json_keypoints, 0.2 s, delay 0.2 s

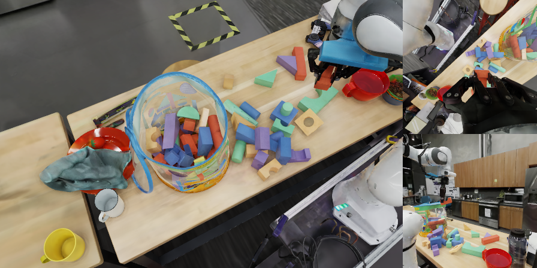R 293 26 359, -10 9 -99, 77 63 -2, 32. Camera 83 585 1030, 36 -26 -89, -59 -81 0
{"arm": {"points": [304.7, 14.8, 478.2, 273.0, 9.3, 359.7, 313.0, 41.9, 358.8]}}

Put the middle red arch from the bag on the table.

{"arm": {"points": [266.1, -85.4, 370.6, 245.4, -72.6, 252.7, 261.6, -60.8, 252.8]}}
